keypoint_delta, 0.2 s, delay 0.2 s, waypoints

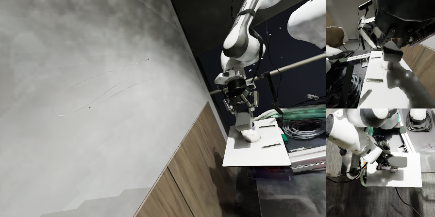R 241 281 536, -36 79 -50, -81 0 59, 51. Camera 437, -9 17 98, 89 45 0

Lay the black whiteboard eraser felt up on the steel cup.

R498497496465496521529496474
